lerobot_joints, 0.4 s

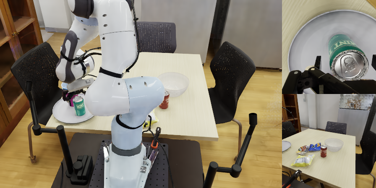R joints 21 29 16 -133 -22 160 16, 391 326 83, 0 1 -100, -60 80 1, 87. Camera -620 -103 919, 80 7 -60, 9 -100 0
{"j1.pos": 20.6, "j2.pos": 29.4, "j3.pos": 15.7, "j4.pos": -133.0, "j5.pos": -21.6, "j6.pos": 159.7, "j7.pos": 15.9, "grip.pos": 100}

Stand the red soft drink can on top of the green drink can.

{"j1.pos": 13.7, "j2.pos": 16.8, "j3.pos": 22.3, "j4.pos": -138.1, "j5.pos": -13.2, "j6.pos": 152.8, "j7.pos": 10.9, "grip.pos": 100}
